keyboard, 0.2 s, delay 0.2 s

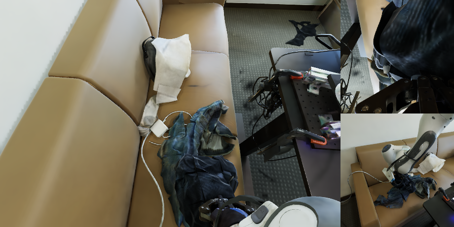R 129 489 -16, 4 92 39, -100 4 3, 0. Camera 789, -1 89 45, 100 1 0

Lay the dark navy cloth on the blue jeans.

> x1
